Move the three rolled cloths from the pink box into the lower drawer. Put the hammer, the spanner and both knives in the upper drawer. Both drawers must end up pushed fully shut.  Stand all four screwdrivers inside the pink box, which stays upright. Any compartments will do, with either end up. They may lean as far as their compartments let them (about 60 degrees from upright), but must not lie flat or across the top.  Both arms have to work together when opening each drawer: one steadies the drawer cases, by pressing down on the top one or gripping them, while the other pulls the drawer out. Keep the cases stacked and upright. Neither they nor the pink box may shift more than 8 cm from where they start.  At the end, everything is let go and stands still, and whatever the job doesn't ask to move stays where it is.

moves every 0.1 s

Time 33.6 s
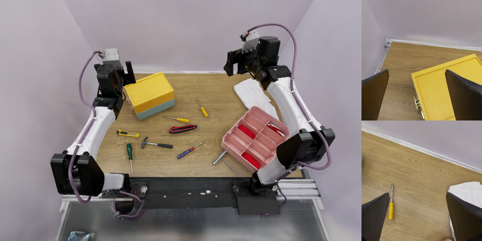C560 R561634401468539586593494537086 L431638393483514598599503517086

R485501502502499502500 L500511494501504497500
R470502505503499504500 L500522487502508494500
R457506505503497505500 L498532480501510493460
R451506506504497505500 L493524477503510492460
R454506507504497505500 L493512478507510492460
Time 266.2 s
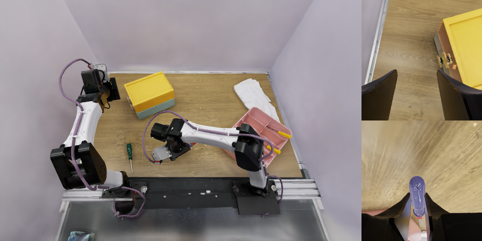C560 R503697319499600500446499584019 L414665382484559580598501519060

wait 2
R504490500500506503490
R508480502500512506490
R515467508500517511490
R521452514501521516490
R527445519501522521490
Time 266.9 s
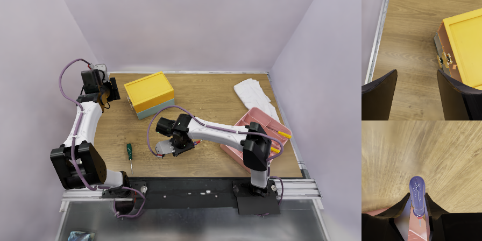C560 R509691322494600502460496592019 L414665382484559580598501519060

R529446520501522522490
R530457518500520521490
R529466516499519520490
R519477510498513516490
R519479510499513517490
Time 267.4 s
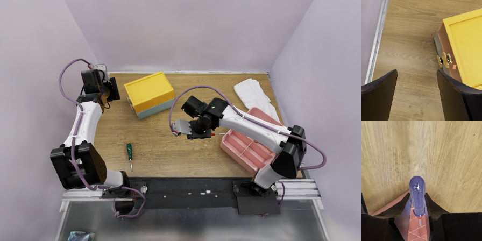C560 R523678330476597508487489599019 L414665382484559580598501519060

R520478511499513519490
R516482508499510516490
R520478512500512518490
R520478512501512519490
R515484507500509517490
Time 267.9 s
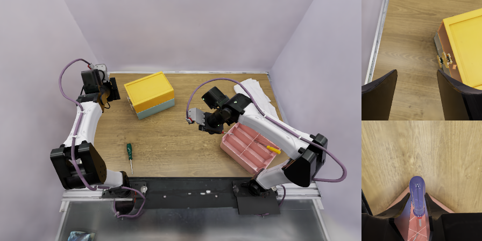C560 R534674335464593512507490599019 L414665382484559580598501519060

R520483510501511518490
R520482512502511519490
R515486509501508517490
R521484513502510518490
R520484514503510519490
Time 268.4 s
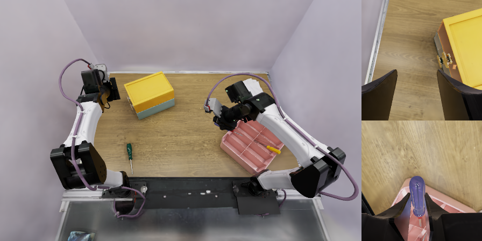C560 R546671340454587520527493596019 L414665382484559580598501519060

R513487510503507516490
R515487512504508515490
R513487512505507515490
R514490512505509516490
R516491513505511515490
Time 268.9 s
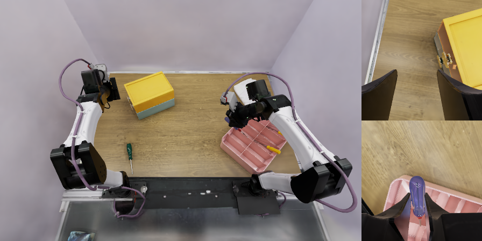C560 R558671344449581529546498589019 L414665382484559580598501519060

R506492510506507514490
R500493508507506513490
R498500506507502510490
R498506505507499508490
R499511506508498507490
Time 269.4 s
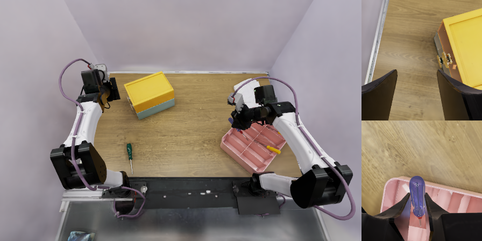C560 R562676344446577534554500584019 L414665382484559580598501519060

R500515507508497506490
R502520506509496505490
R502519507510495505490
R501515508510495504490
R500510508510495504490
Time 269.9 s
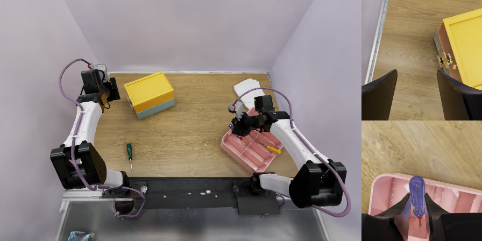C560 R565688343446577533555502584019 L414665382484559580598501519060

R498505509509496504490
R498505507508496504490
R498503505506496504490
R497502504505496504490
R497502503504497504490
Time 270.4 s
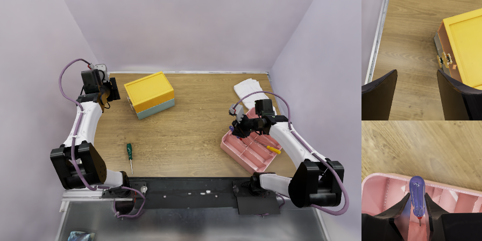C560 R566692343446576536554500584019 L414665382484559580598501519060

R497503501503497504490
R497505500502497504490
R498505500502497503490
R498504500502497503490
R497502500502498503490
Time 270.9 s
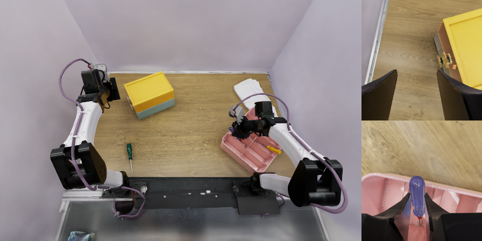C560 R566695343445576536554500584019 L414665382484559580598501519060

R497499500502498503490
R497499500501498503515
R497499500501498503515
R497499500501498503513
R497498500502498503500
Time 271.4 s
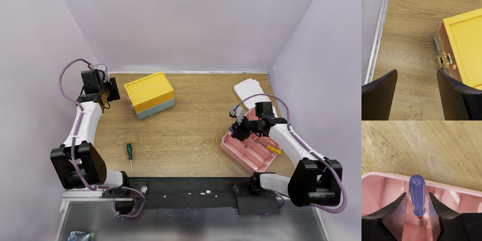C560 R567695343444575535554500584033 L414665382484559580598501519060

R496497501502498502500
R497497502502498502500
R498497503
R499497502
R500498502
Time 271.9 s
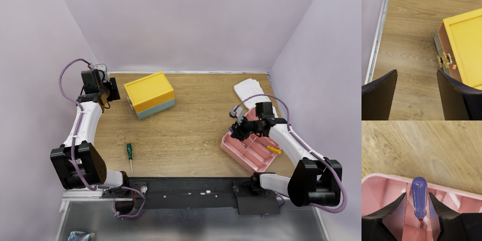C560 R566695343442573535552500585033 L414665382484559580598501519060

R500498501
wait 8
R500495500499500499500
R500490499498500499500
R500485499
R500482499
R502477495497500499500
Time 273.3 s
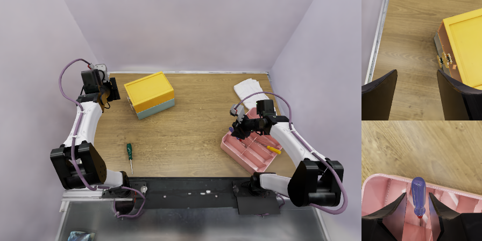C560 R566691343442574535552501585033 L414665382484559580598501519060

R503472490496499499500
R507465494499500499500
R511462497502500499500
R502467497500507501500
R491473495497513503500
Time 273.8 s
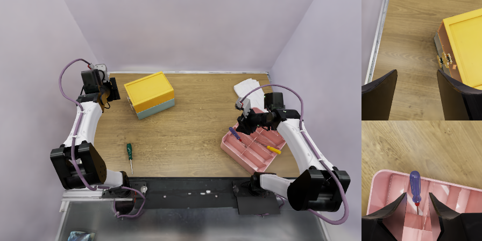C560 R568679343443573538555499584033 L414665382484559580598501519060

R474479494496516504500
R464482497496517504500
R467485502497517502500
R468488506498517502500
R468489508499518502500
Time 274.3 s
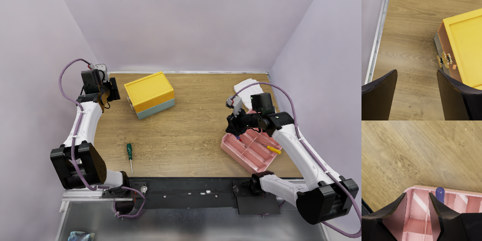C560 R553674339444572540563506578033 L414665382484559580598501519060

R464487509500516503500
R461487510501516504500
R460487511502516505500
R457488512502516505500
R467490513502514504500
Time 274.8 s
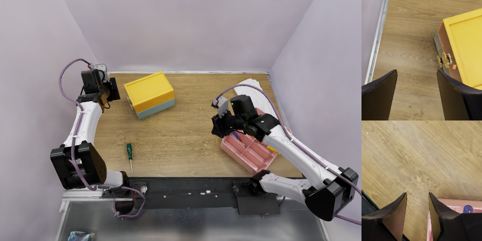C560 R537673337444572542568511572033 L414665382484559580598501519060

R466490514502514505517
R464490513502514505517
R457491511502513506513
R462491510502511505500
R463492511502513506500
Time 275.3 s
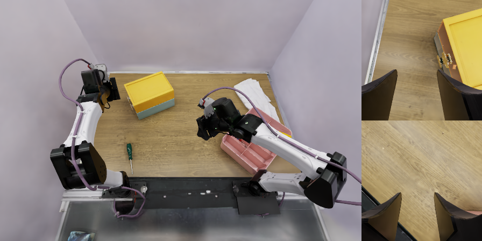C560 R523673336445571543572516567049 L414665382484559580598501519060

R462493512502514506500
R454494509502513507500
R462494510503511506500
R462495510502512507500
R460495510502513507500
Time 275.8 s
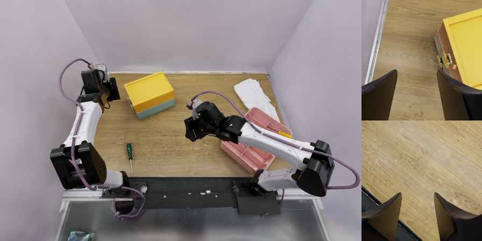C560 R509675334445571544576521561049 L414665382484559580598501519060

R452496508502513508500
R461496508502511507500
R462497509502512507500
R461497510502513507500
R452498508502513507500
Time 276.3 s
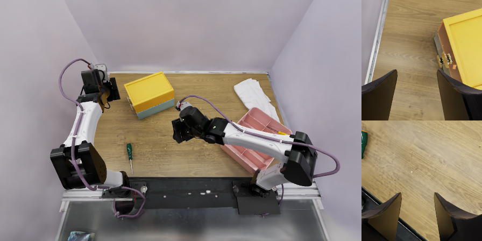C560 R495678333445570546579526555049 L414665382484559580598501519060

R461499506502511506500
R463501506502512506500
R463500508502513506500
R454501507501513506500
R463500506502511505500
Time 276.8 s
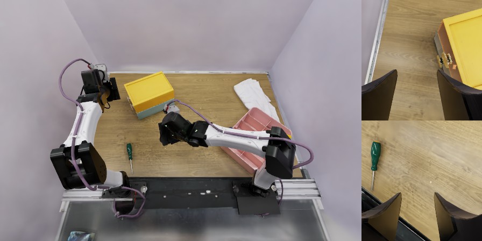C560 R480682331446570547582531548049 L414665382484559580598501519060

R464501506502511505500
R464501506502512506500
R454500506502512507500
R463501505502510506500
R463504504501510504500
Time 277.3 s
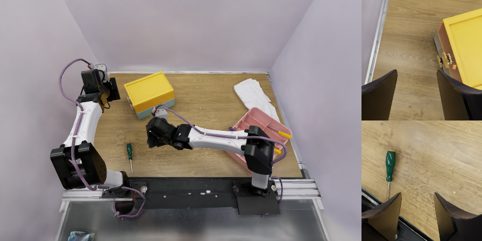C560 R466685329446569548583536542049 L414665382484559580598501519060

R463504505501511504500
R456504504501512504500
R456509500500511503500
R458513498500511501500
R466511501500511501500
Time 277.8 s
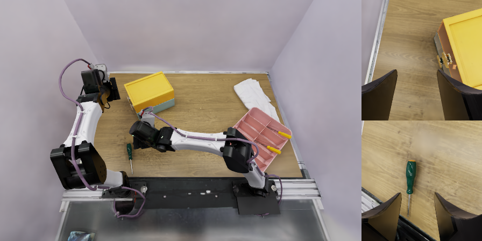C560 R450687328445568549583542536049 L414665382484559580598501519060

R470509503501511501500
R476508503501511501500
R477506504502510501500
R482506504502509501500
R486508503502508500500
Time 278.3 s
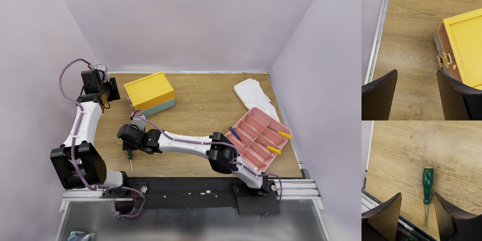C560 R438690328446567550584546530049 L414665382484559580598501519060

R490508503502508500500
R491507504503507500500
R492506503503506500500
R493506504503506500500
R492505504504506501500
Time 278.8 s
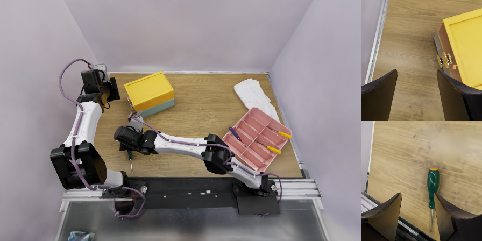C560 R434692327446567551584547527049 L414665382484559580598501519060

R492505504504506501500
R494504504504506500500
R495502504504505500500
R498501504504505500500
R500501504504505499500
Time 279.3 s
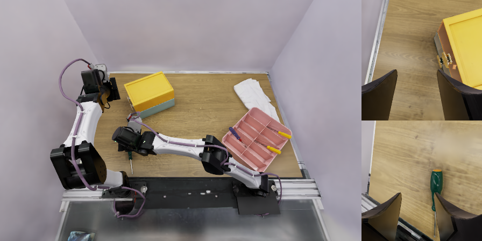C560 R432693327446567551584548526049 L414665382484559580598501519060

R500501504504505499500
R500501504504505499500
R500501504504504499500
R501502503503503499500
R502502503
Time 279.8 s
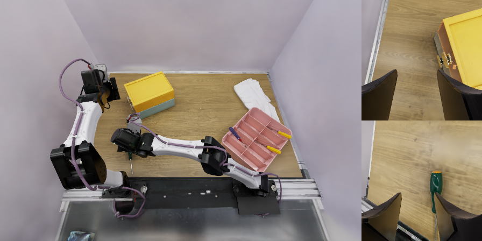C560 R432694328448565555585547525049 L414665382484559580598501519060

R501500503
R501500502
hold
hold
hold
R503506491494495498495
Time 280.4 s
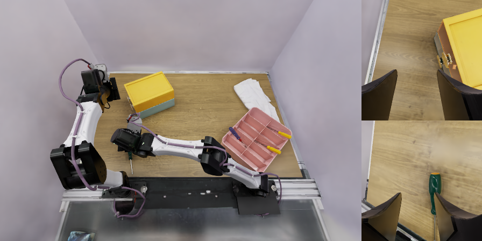C560 R432694328449565556585546524049 L414665382484558580598501519060

R506512481488491495495
R505514479485489494500
R503513480485489495500
R501518487488492496500
R503527494491494496500
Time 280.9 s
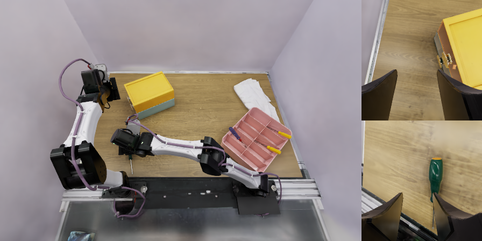C560 R433697323447573544585545527045 L414665382484559580598501519060

R504533498493496495500
R504535499495497495500
R503532498496498496500
R502527497496498497500
R502524498496498497500
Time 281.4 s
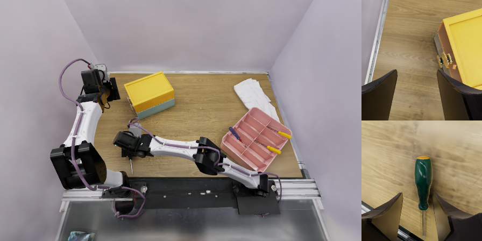C560 R434707322451577541587542526045 L414665382484558580598501519060

R502524498496498497500
R502519498497498498500
R501512498497498499500
R501512498497498499500
R501512498497498499500
R501512498497498499500
R501511498497498499500
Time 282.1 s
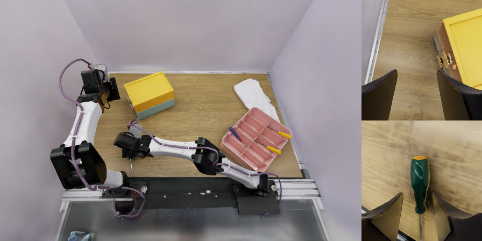C560 R434710322452578540588541526045 L414665382484558580598501519060

R502511498497498499460
R503511499498499498460
R503510499499499498468
R504507499499499498481
R505507499499500497481
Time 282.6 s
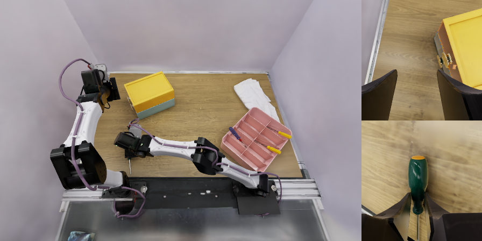C560 R433711322450578538587543526020 L414665382484558580598501519060

R506508499500500497481
R505507499
R505507499
R506496499500500498490
R507484499500500499490
R507469499501500501490
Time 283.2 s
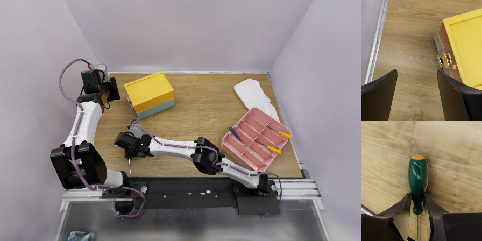C560 R433711322450578538586543526020 L414665382484558580598501519060

R506453500502500503490
R504443501502500505490
R500434502503500508490
R496435503503500509490
R492435504504500511490
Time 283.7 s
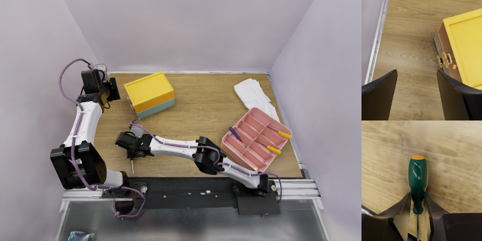C560 R437711321455581536589538525020 L414665382484558580598501519060

R489436505504500512490
R487435506504500513490
R486435506504500514490
R486435506504500514490
R486436506504500514490
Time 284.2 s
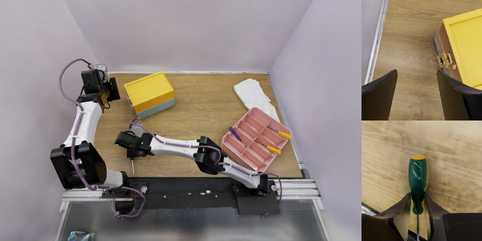C560 R437709321455581536589538526020 L414665382484558580598501519060

R486444505504500512490
R490460504503500509490
R495482502502500505490
R500504500
R502516499
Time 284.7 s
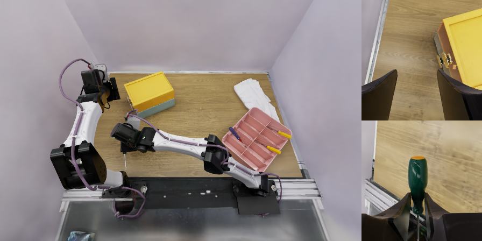C560 R433690323443572539582549528020 L414665382484558580598501519060

R503519499499500496490
R503518499499500496490
R501513499
R501513499
R501512500
R501512500
R501511500
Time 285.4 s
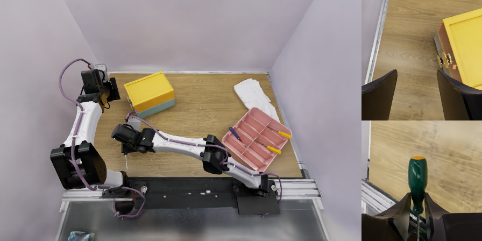C560 R433693322445574539584548527020 L414665382484558580598501519060

R501507499
hold
R499495500
R499494500
R499494500
R499494500
R499494500
R499494500
R499494500
R499494501
R499495500
R507486506505498502490
R515477512510495502490
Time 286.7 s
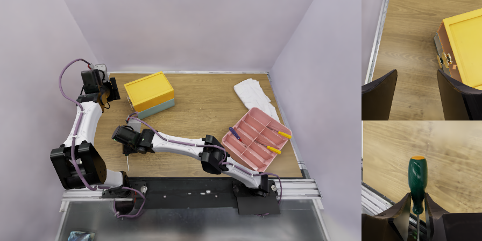C560 R435696322447575538585545529020 L414665382484558580598501519060

R529475516511494500490
R536468522511495501490
R531468523510497502490
R533475522508497501490
R536483519507497499490
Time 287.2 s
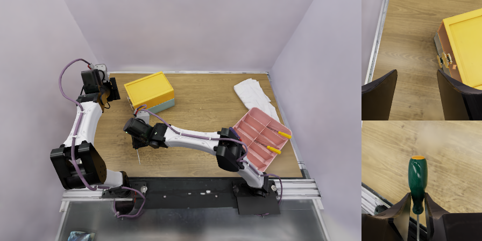C560 R447688328446573543584540537020 L414665382484558580598501519060

R543491516506496497490
R533493512505497498490
R532489512505496499490
R532487511505496499490
R540489511504495497490
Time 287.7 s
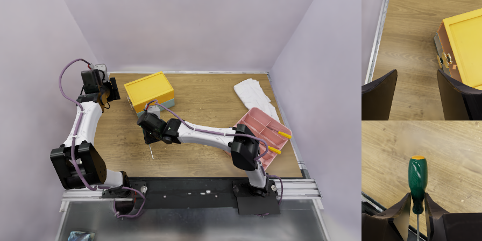C560 R462685334449573546585534541020 L414665382484558580598501519060

R533490509503496498490
R534489510503496499490
R536491509503495498490
R542493508504495497490
R533494508503496498490
